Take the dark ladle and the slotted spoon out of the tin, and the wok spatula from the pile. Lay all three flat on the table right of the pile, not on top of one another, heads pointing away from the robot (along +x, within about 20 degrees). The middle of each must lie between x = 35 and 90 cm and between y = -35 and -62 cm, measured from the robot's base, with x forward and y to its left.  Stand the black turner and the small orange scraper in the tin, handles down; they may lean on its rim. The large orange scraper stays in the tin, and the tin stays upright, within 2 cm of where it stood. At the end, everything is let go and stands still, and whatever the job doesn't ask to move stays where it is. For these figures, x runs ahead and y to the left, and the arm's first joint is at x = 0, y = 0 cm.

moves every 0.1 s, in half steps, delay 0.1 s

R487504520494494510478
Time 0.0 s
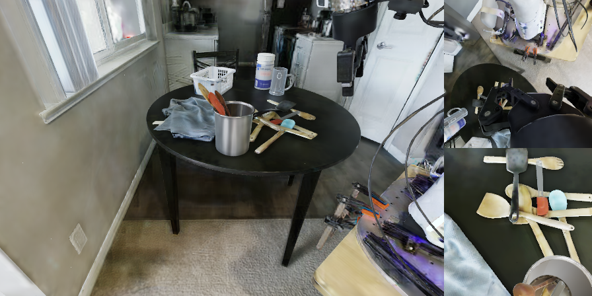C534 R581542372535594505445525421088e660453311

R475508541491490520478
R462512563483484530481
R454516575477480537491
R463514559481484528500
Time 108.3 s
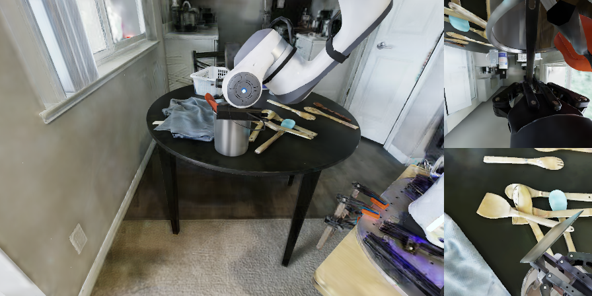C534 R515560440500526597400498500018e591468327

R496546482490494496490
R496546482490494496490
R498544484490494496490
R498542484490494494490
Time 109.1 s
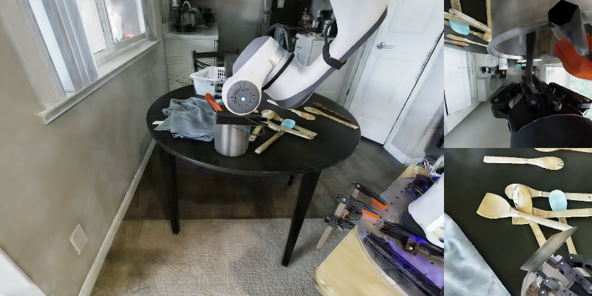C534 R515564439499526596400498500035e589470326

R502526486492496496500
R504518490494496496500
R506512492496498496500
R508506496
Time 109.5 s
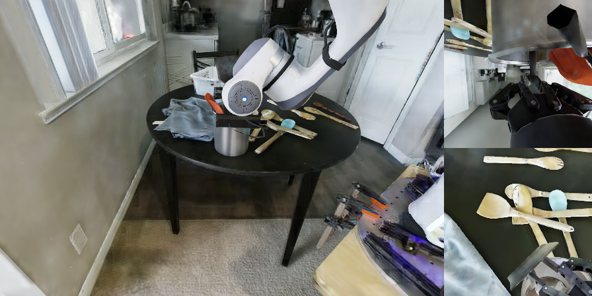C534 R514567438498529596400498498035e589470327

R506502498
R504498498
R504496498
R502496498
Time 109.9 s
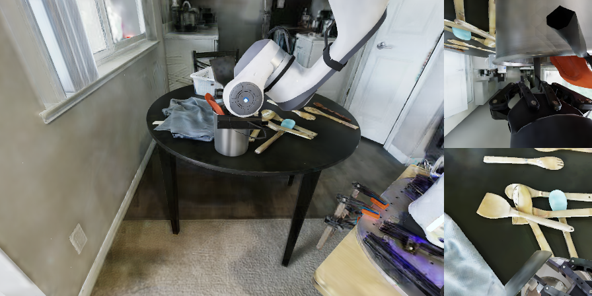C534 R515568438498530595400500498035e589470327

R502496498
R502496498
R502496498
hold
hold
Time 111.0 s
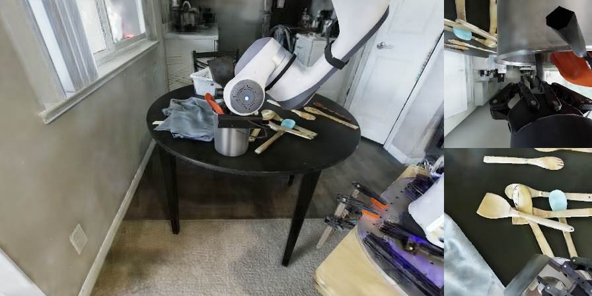C534 R515567437497531595400500498035e591468327

R506462434498500500500
R514452420494500498500
R530460437482498496516
R547472459468498493516
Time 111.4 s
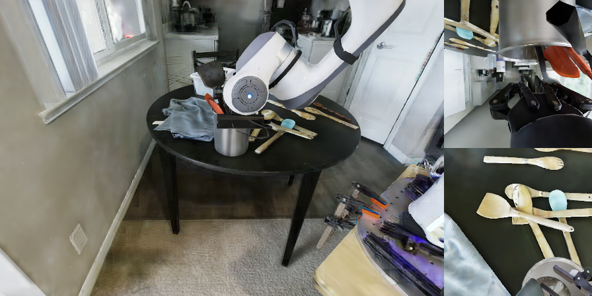C534 R513562427494532595400500494038e597464328

R562486486458498491513
R568494502450496491500
R566502508444494491500
R564504510442492491500
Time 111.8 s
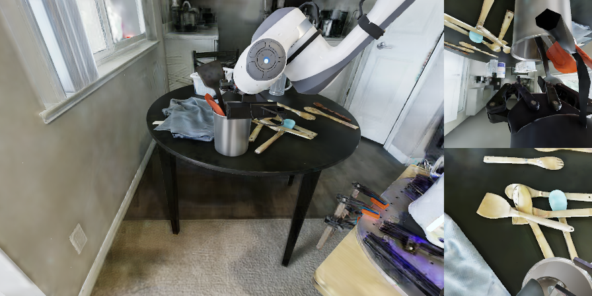C534 R521560427494550586401505491051e610456335

R560504508442490491500
R558504505442490491500
R554506505444490491500
R552506505444490491500
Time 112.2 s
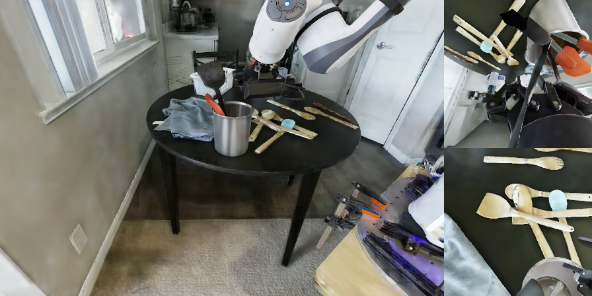C534 R530560429494573569402507484051e623451344

R550508507446490493500
R550508509448490493500
R548512515448490493500
R548514517448490493500
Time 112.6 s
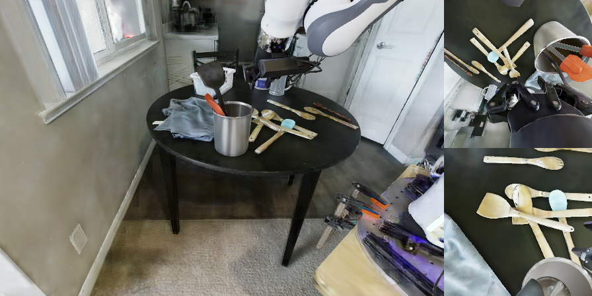C534 R537561430495587549403508477051e631450348

R549520525450492491500
R549520533452492489500
R547528545454492487500
R545536559456494485500
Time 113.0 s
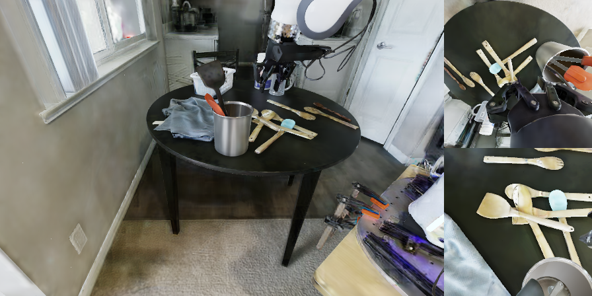C534 R545564431495598521405502469051e631450350

R536552573468496485500
R528566583476496485500
R520578584482498484500
R508564564490500484500
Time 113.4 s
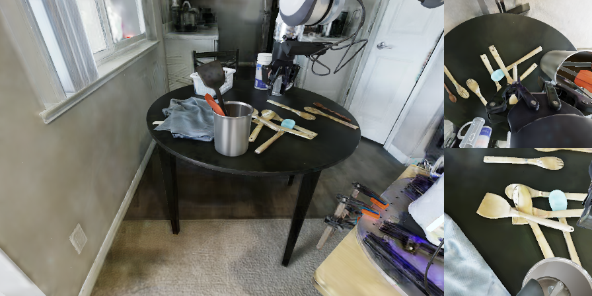C534 R553570438497600500407497464051e619453349

R504568564492502486500
R500570562492502490500
R502574566490502492500
R504564560492502492500
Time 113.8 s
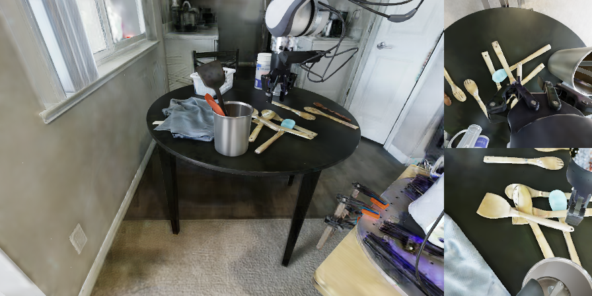C534 R556581445501600494408498462051e605460354

R501562550494504492500
R495560538496504494500
R489556528498504496500
R491552526498506496500
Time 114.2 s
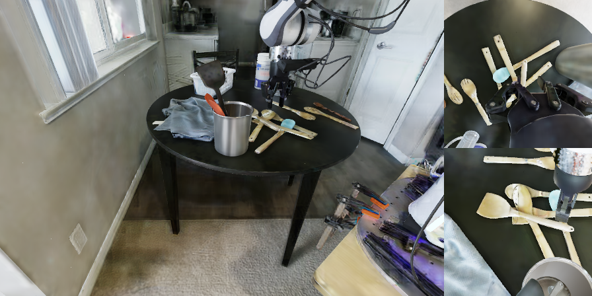C534 R557587449503600491408499461051e599465358

R491546526500506496500
R493540526500506498500
R493538526
R493536526
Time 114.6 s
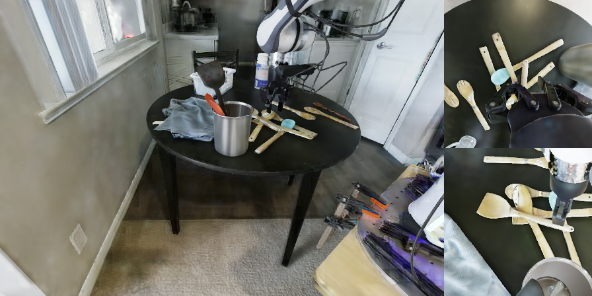C534 R557592449504599490408499461051e596468360

R493536526502506498500
R493536526502506498500
R493532526502506498500
R493526526504506498500
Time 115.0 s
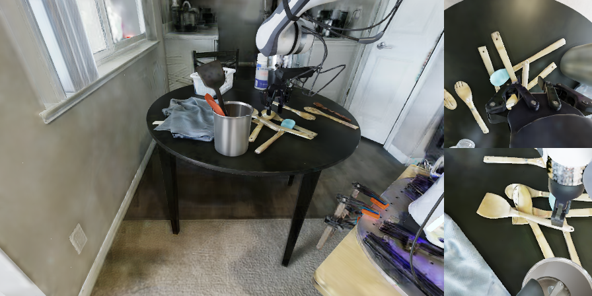C534 R558594450504599489408499460051e595469361

R493522526504506500500
R491520524504506500500
R491518524504506500500
R491518524504506500500
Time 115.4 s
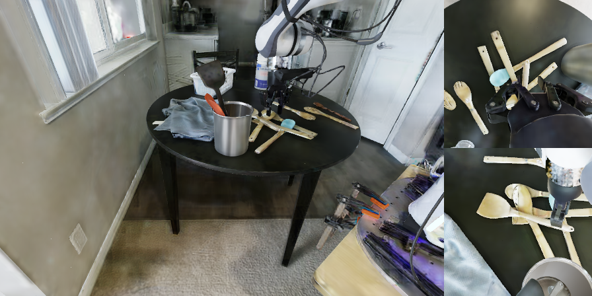C534 R557595450504599489408499461051e594470361

R493518522504506498500
R496514516
R498510508
R498502504
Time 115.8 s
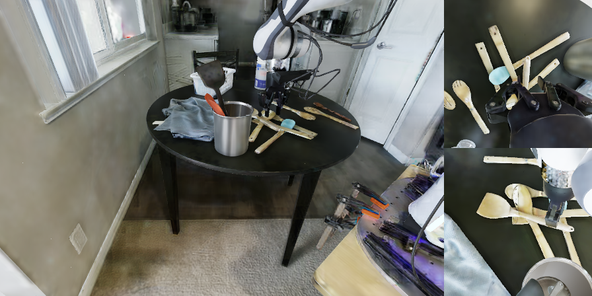C534 R557598453504599490407500462051e592472362

hold
R500494498
R502494496
R502494496
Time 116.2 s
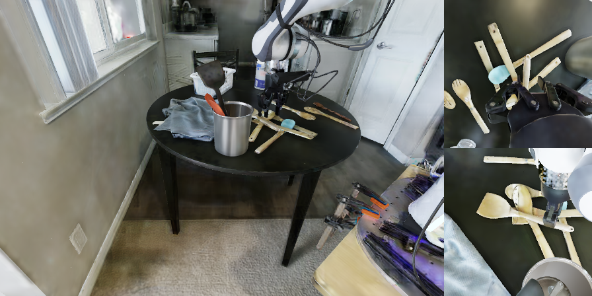C534 R556598453505599491407501463051e591473362

R502494494
R502494494
R502494494
R502494494
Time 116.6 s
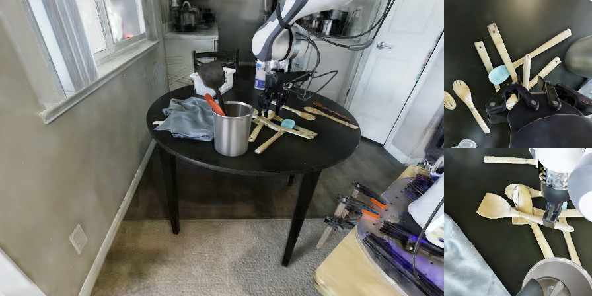C534 R556598453505599491407501463051e591473362

R502496494
R504496494
R506498494
R506500494
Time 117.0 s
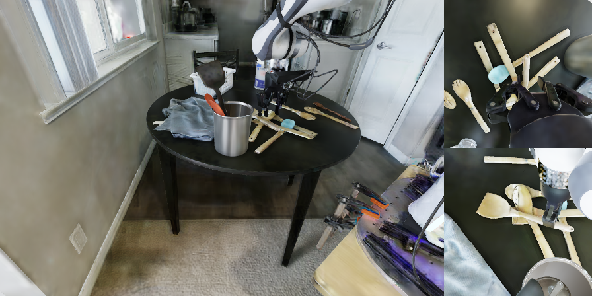C534 R556597454504600491407500463051e592473362

R506502494
R504502496
hold
hold
